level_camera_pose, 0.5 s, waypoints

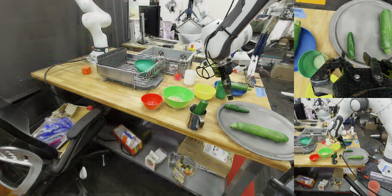R 414 359 588, 46 86 -20, -40 0 -92, 53. Camera 444, 1 55 84, 100 -2 0
R603590397546586480460500408053

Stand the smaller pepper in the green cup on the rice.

R612605393547586481462500407052
